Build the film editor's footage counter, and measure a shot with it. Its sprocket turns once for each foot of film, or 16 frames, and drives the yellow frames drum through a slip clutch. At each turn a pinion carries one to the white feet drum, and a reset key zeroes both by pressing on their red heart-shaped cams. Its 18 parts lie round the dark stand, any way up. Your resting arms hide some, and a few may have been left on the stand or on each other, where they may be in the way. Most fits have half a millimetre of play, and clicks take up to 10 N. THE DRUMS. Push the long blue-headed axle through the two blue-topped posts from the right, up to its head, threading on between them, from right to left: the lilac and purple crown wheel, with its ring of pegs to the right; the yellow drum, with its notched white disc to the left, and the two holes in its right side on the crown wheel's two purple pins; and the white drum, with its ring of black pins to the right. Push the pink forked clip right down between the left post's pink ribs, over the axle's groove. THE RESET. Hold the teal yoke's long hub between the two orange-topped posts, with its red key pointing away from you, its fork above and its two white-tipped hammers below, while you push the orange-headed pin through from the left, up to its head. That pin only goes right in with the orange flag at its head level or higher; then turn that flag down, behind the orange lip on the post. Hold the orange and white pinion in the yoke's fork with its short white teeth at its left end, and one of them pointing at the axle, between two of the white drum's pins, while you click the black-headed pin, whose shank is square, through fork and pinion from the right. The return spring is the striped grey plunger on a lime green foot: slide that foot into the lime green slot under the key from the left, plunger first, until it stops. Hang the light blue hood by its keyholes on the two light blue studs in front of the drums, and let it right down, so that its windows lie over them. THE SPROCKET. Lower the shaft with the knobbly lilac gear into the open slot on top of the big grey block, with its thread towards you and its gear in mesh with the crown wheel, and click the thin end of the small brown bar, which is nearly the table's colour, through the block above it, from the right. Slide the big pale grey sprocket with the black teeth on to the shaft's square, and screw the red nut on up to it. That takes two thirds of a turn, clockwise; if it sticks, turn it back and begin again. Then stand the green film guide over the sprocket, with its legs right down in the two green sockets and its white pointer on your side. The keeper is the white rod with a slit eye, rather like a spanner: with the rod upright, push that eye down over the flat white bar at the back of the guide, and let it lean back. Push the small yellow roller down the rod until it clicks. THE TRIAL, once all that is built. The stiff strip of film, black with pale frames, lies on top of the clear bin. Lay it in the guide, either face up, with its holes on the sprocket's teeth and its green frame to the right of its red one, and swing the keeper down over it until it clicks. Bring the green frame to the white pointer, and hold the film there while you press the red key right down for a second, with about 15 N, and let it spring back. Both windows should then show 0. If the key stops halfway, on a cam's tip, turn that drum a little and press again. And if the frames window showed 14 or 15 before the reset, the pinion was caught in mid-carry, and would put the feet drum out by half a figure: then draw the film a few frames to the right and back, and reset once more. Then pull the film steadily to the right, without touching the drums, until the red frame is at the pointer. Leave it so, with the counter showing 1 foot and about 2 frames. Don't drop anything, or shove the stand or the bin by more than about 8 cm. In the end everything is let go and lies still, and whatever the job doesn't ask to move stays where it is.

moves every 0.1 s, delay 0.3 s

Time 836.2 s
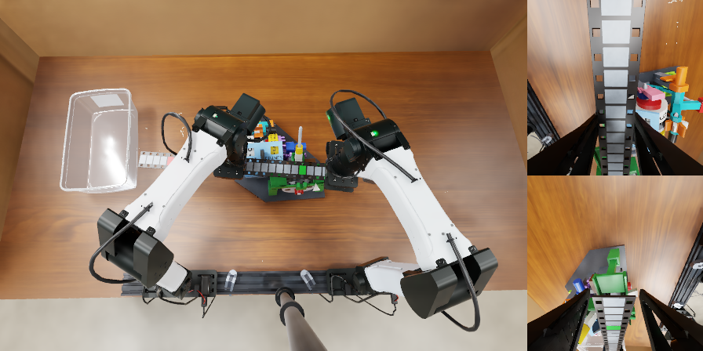C573 R545678309491599506487505401055 L483686314496600508509493599044

R500500499500500500460
R500500500500500500460
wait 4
L500500500500500500516
L500500500500500500516
L500500500500500500509
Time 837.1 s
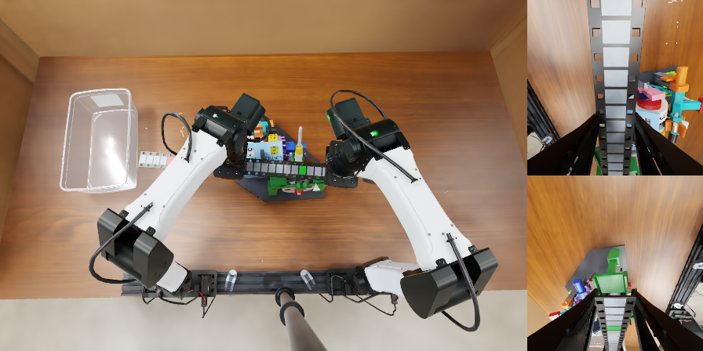C573 R545678309491599506487505401044 L483686314496600508509493599044

hold
R498499500
R498499500
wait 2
L501490499499500495500
L502481498499501491500
L503470501502504487500
L504462505505507485500
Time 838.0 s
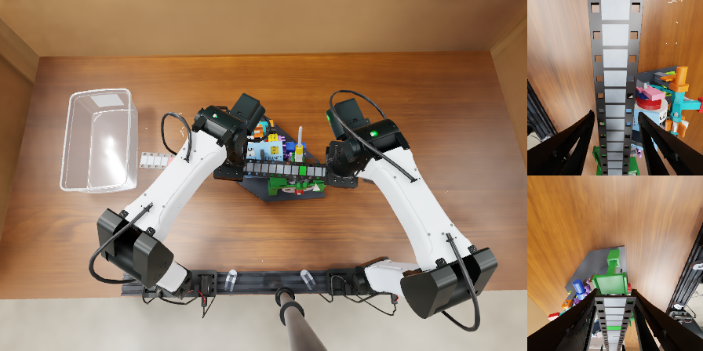C573 R546678309492600506487505401044 L483685314497600508509493599059

L505468507508514489500
L507479506510520494500
L508489504510524498500
L507494503510525500500
L505499498508526503500
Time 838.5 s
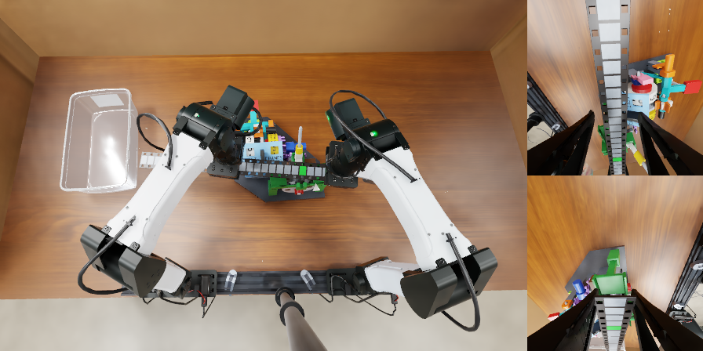C573 R546678309492600506487505401044 L485676314510599512516487598059

L506500497508527503500
R502500501499497502490 L506500497509527504500
R505502503498494502490 L506499497509527504500
R506503503498492503490 L506499497509527504500
R508503504498492503490 L506500498509527504500
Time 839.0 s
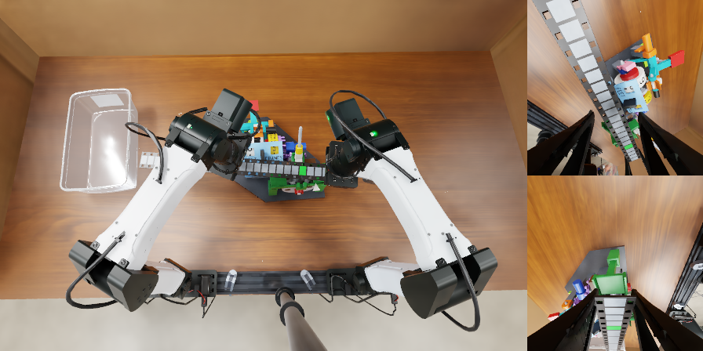C573 R545678309492600506487505401044 L487674315516596523542473586059

R508502504498492504490 L506500498509527504500
R508503504497491504490 L507500497509527504500
R508503504497491504490 L507500497509527503500
R508502505497490504490 L508500496509528503500
R508501506498491504490 L508500496509528504500
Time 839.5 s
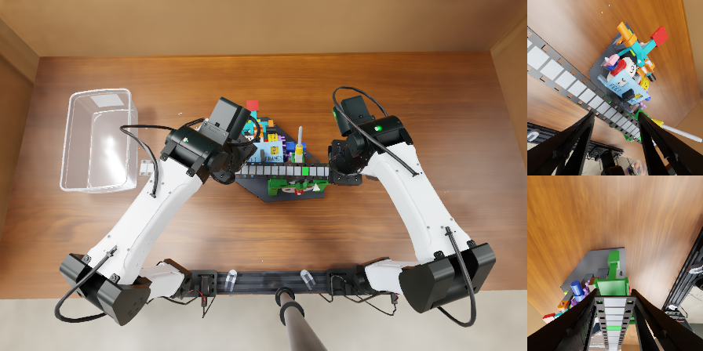C573 R548680311489599502494502400044 L488673315521593530567463565059

R508500506498492504490 L508500497510528504500
R506498504499494503490 L508500497510527503500
R503496503500496503490 L507500497510527503500
R502495502500497502490 L507500497509527503500
R502495501 L507500497509527504500
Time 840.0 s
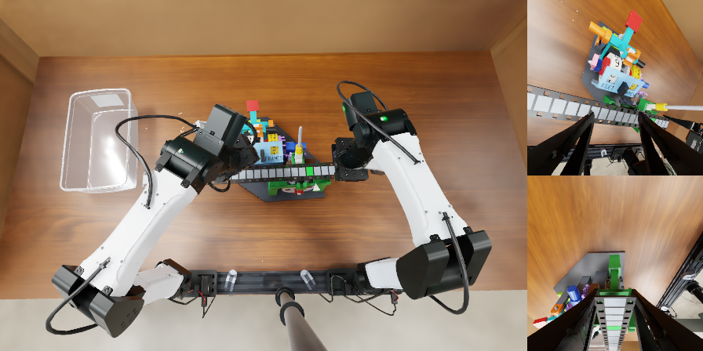C573 R551683313486599496502497400044 L490672315530588536585458533059

R502496501 L507501497510528503500
R502496501 L507500498510527503500
R502497501 L506500498510527503500
R501498501 L506499499510527503500
L506500498511527502500
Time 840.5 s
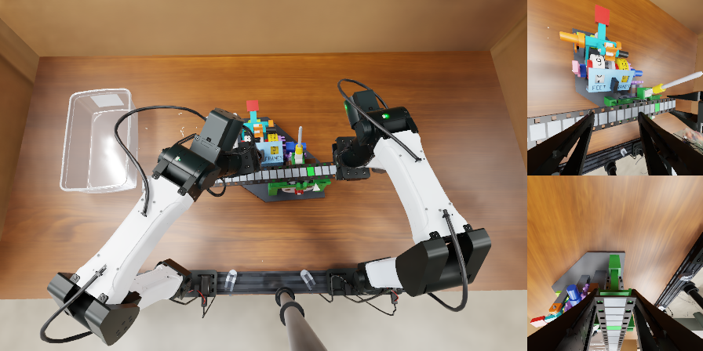C573 R551682313485599496504497400044 L493672315538585536591459502059

L506499498511527502500
L506499498511527502500
L506498498511527502500
L506499498511527502500
L507500498511527502500
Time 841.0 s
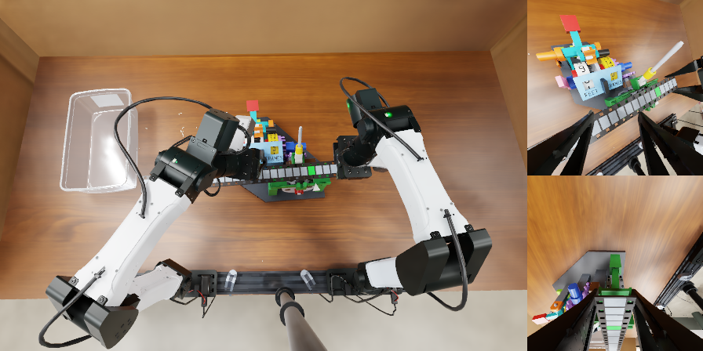C573 R551682313484599496505497400044 L495672315546582534588463469059

L507500499511527501500
L507500499511527501500
L507501500510527501500
L508502501510527502500
L508501502510527502500
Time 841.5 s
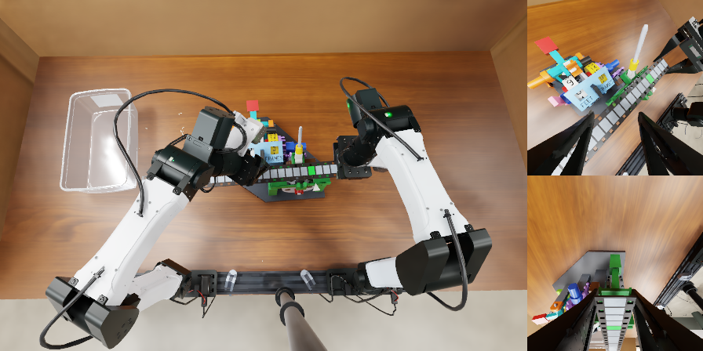C573 R551682313484599496505497400044 L497670314554579529574472439059

L509498502511526501500
L508493505511524499500
L508491505510522499500
L507492506508517499500
L506493507506514498500
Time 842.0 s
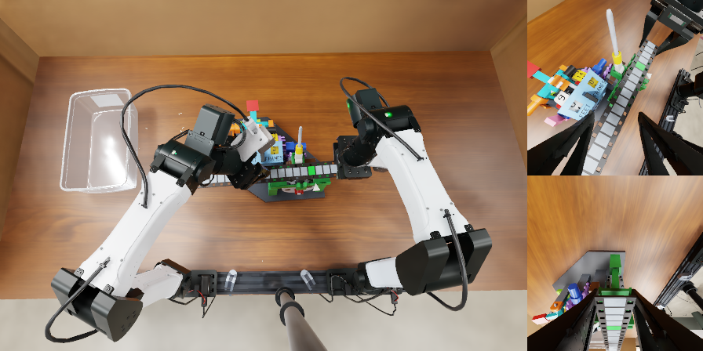C573 R551682313484599496505497400044 L499672313559578520552482417059

L505493507504509498500
L504494507502506497500
L503494507501503497500
L502495507501502497500
L502495507
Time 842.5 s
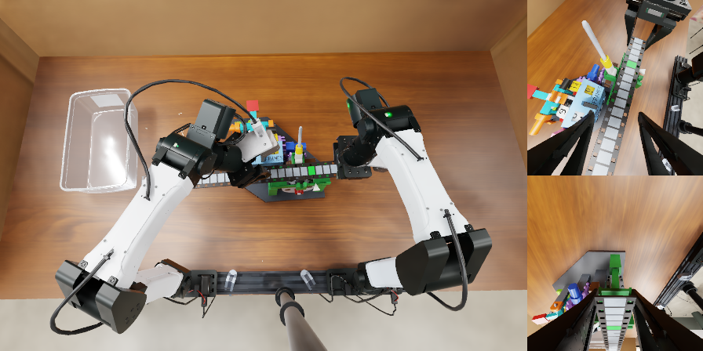C573 R551682313484599496505497400044 L501671314561577516537490408059

L502496505
L502497503
L501498501
hold
hold
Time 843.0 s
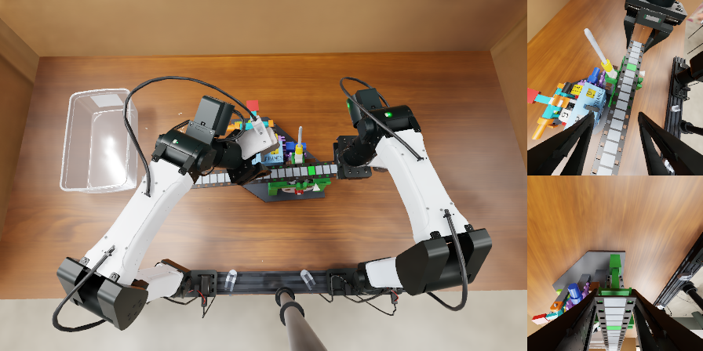C573 R551682313484599496505497400044 L501670315563576515535490407059

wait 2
R500504501501500500490
R500508501
R500511500501500501490
R500514498
R501515494
R500514493498500500490
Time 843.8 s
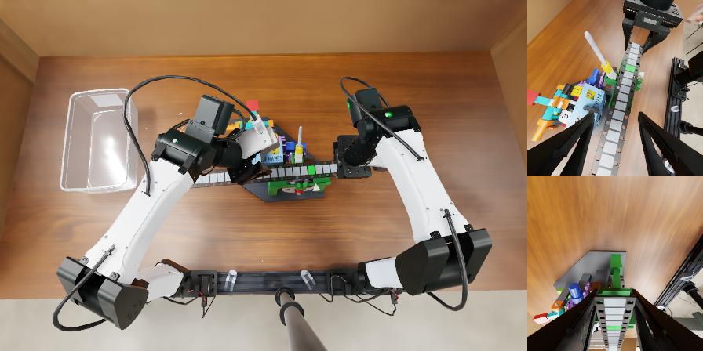C573 R551682314484599497505498400044 L502669315564575515535489407059

R500513492
R500510493
R501509492
R502509492
R502509492
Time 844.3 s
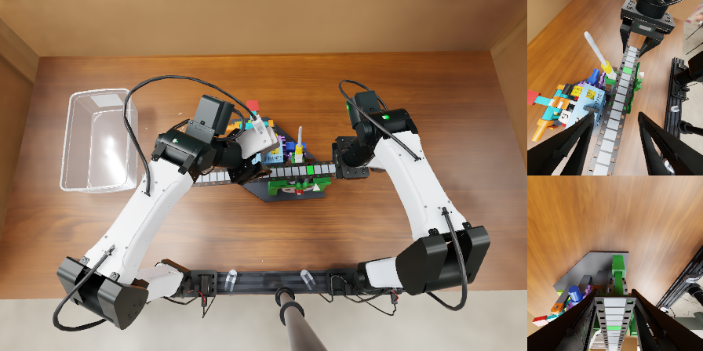C573 R551685315482598498505498400044 L502669315564575515535489407059

R502509492
R503509492
R503508492497500498490
R503507494497500498490
R503507495497500497490
R504506495497500497490
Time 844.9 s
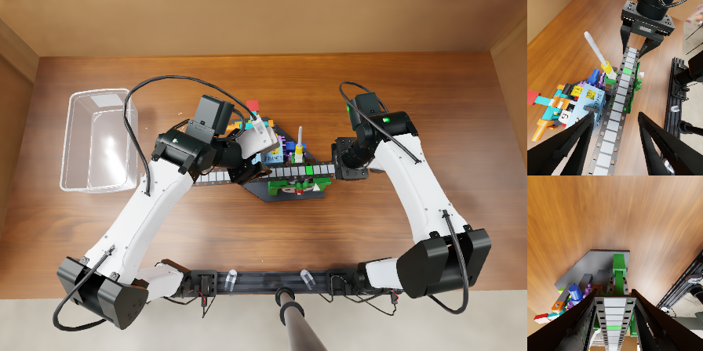C573 R550685314481598499505500400044 L502669315564575515535489407059

R503503499
R499497503
R497496503
R497496503
R497496503
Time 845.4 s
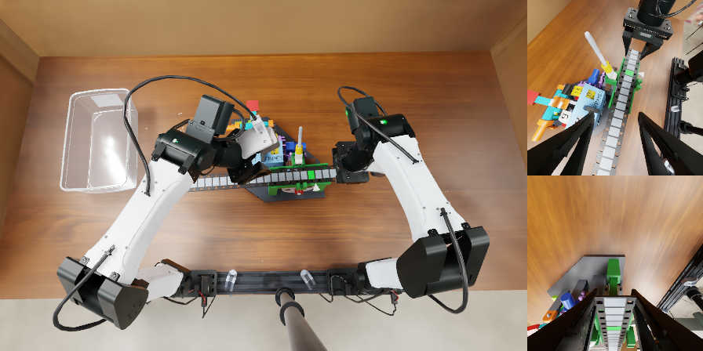C573 R552688312484599496505496400044 L502669315564575515535489407059

R498496503
R498496503
R498497503
R498497503
R499498502
R499498501
hold
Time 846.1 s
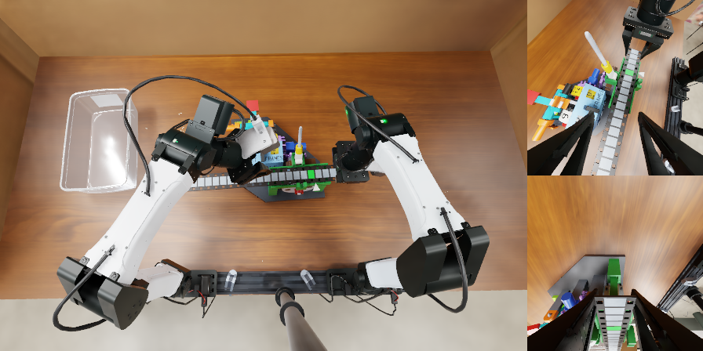C573 R552687313484599496505497400044 L502669315564576515535490407059

hold
R499501500
R498502500500499500490
R498504500
R498505500
R499506498
R499508498
R499508497
R499508496
R499508495
R499508495
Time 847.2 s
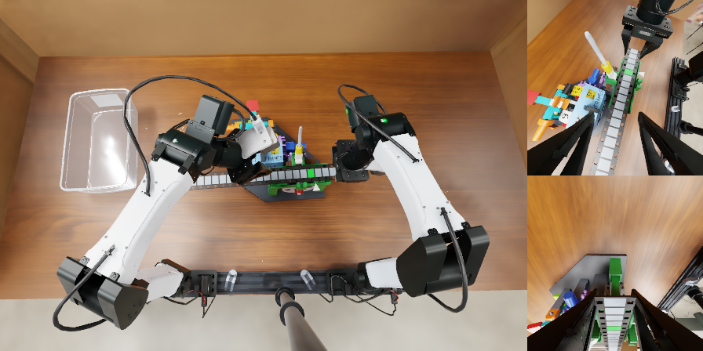C573 R552687314484599497505498400044 L502669315564576515535490407059

R499508495
R500506496
R500504497
R501503497
R501503497
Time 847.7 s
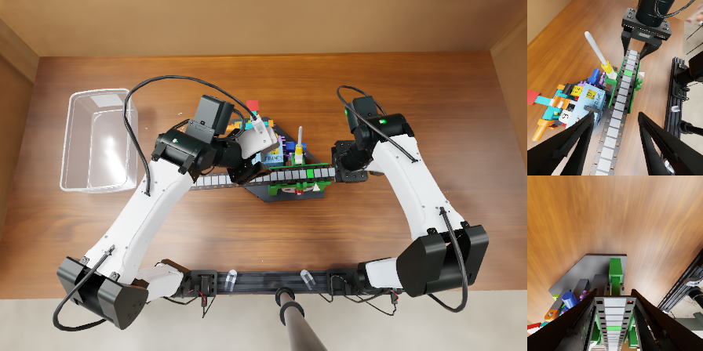C573 R551688313483599497505497400044 L502669315564576515535490407059

R502503497
R502503497
R503502497
R503502498
R503502499
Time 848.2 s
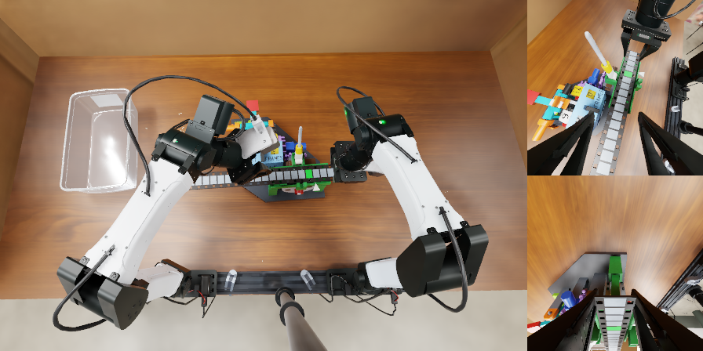C573 R551689313482598496505497400044 L502669315564576515535490407059

R503502499
R503502499
R503501499
R502501499
R502501500
R503500501
R502499502
R502499502
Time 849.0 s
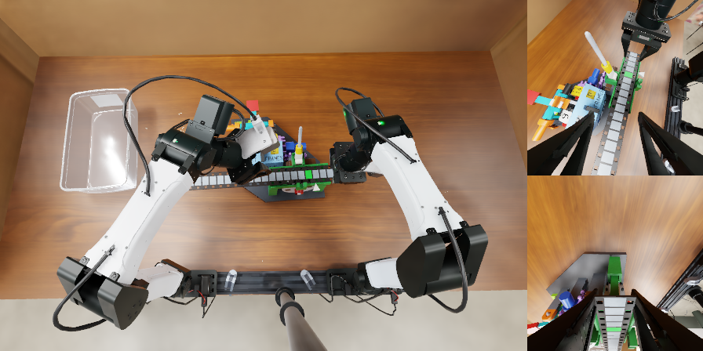C573 R551689313483598496505497400044 L502669315564576515535490407059

R502499502
R502499501500501499490
R502499501
R502499502500500498490
R501499502
R501499502
R501499502
R501499502
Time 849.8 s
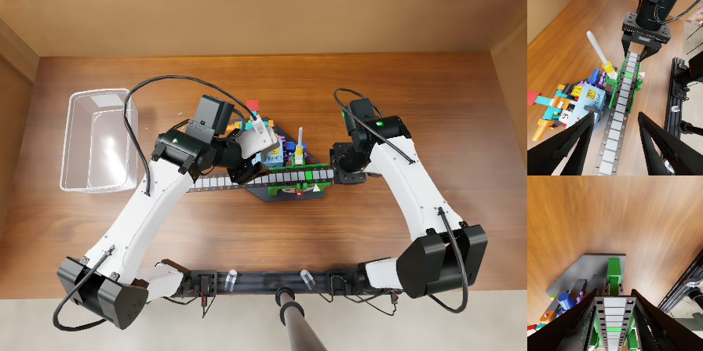C573 R551689313484599496506497400044 L502669315564576515535490407059

R501499502
R501499502
R501499502
R501499502
R501499502
R501499502
R501499502
R501499501
R501499501
R501499502
R501499502 L508496507497496497472
R501499502 L517492514494492494472
R501499502 L526488523491489492487
R501499502 L530488524488487490500
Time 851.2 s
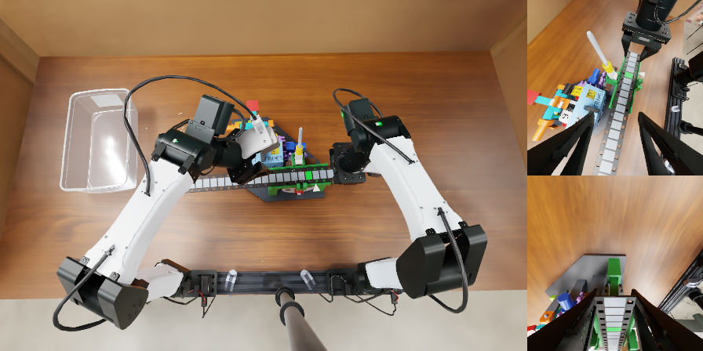C573 R551689313485599496506497400044 L502669316564575516535489407045

R501499502 L527491517489490491500
R501499502 L527491514488491491500
R501499502 L527490514489491491500
R501499502 L525492511491493492500
R501499502 L523496508492495494500
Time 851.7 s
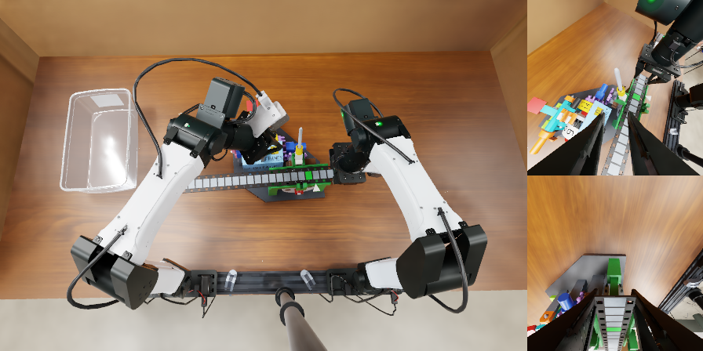C573 R551689313485599496506497400044 L510665327568570521548479415032

R501499502 L522498507493496495500
R501499502 L519499505495498496500
R501499502 L516505501496500498500
R501499502 L514507500497501499500
R501499502 L514508499
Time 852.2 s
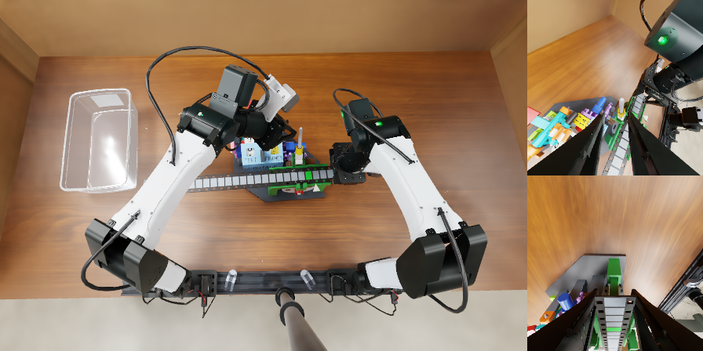C573 R551689313485599496506497400044 L517662332572566522553469421032

R501499502 L513507499
R501499502 L513507498
R501499502 L512509497
R501499502 L512511497
R501499502 L509512497
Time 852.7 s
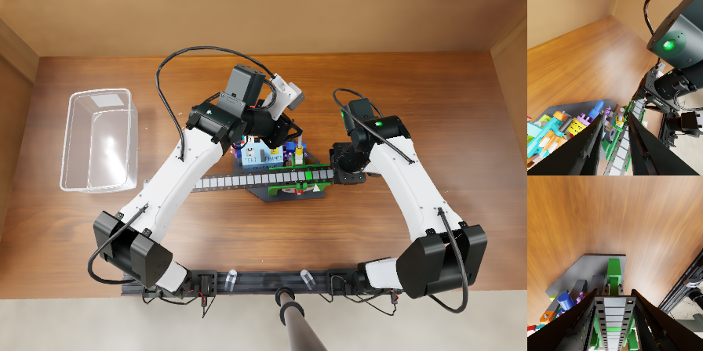C573 R551689313485599496506497400044 L521664333572566522553468421032

R501499502 L507513496497501502500
R501499502 L505513496497501502500
R501499502 L504512496497501502500
R501499502 L504511496497501502500
R501499502 L504511496497501502500
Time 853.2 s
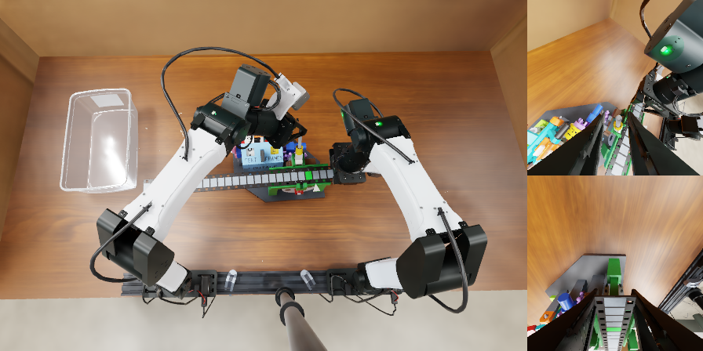C573 R551689313485599496506497400044 L523664334573564522552468421032

R501499502 L503510496
R501499502 L502507497
R501499502 L500505498
R501499502 L499505498
R501499502 L499504498
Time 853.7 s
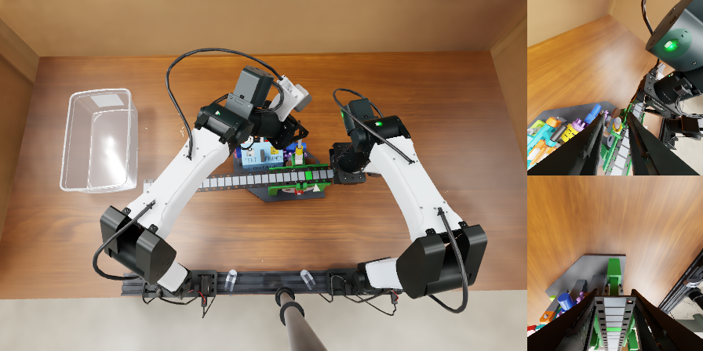C573 R551689313485599496506497400044 L524666333573565520551467421032

R501499502 L499503499
R501499502 L499503499
R501499502 L500502499
R501499502
R501499502
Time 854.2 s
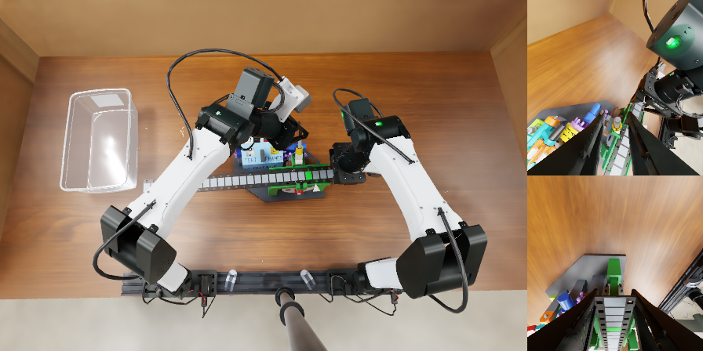C573 R551689313485599496506497400044 L524666333572566520552467421032

hold
R501499502 L500500499501500500495
R501499502 L501499498501500500495
R501499502 L501498498501500500495
R501499502 L501495499502500500495
R501499502 L500495500502500499495
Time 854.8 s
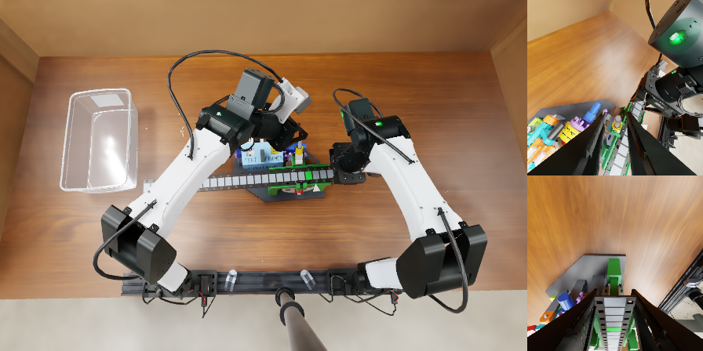C573 R551689313485599496506497400044 L524668332572567519552467421028

R501499502 L500495501502500499495
R501499502 L499495501502500499495
R501499502 L500494501502500499495
R501499502 L500494501502500499495
R501499502 L500494500502500499495
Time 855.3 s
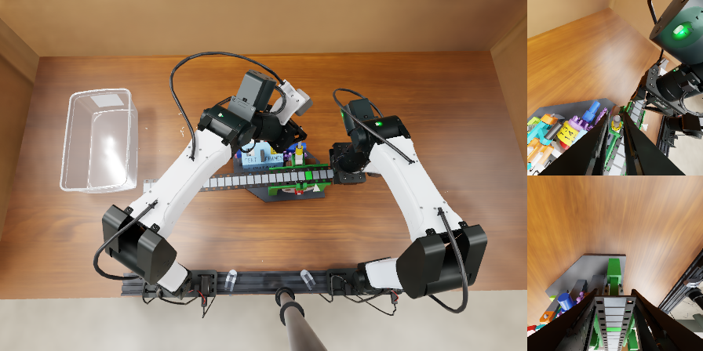C573 R551689313485599496506497400044 L524668332571567519552467421018

R501499502 L499495500501500499495
R501499502 L499495500501500499495
R501499502 L499496500501500500495
R501499502 L499496500501500500495
R501499502 L499496500501500500495
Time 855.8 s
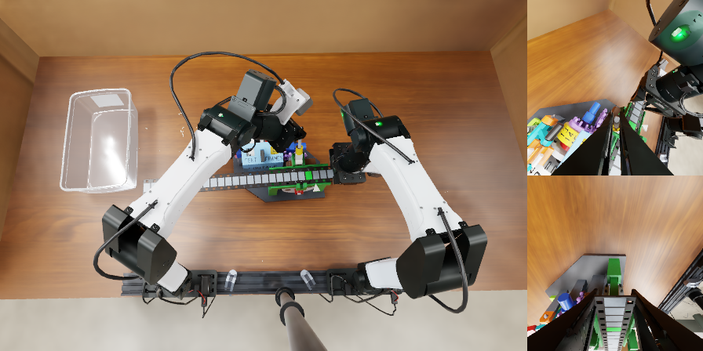C573 R551689313485599496506497400044 L524668332572567519552467421009

R501499502 L498496497505502503495
L498495494510505505509
R501499502 L498495488515509508500
R501499502 L497495485518511511500
R501499502 L498496483519513512500
R501499502 L498497484519514512500
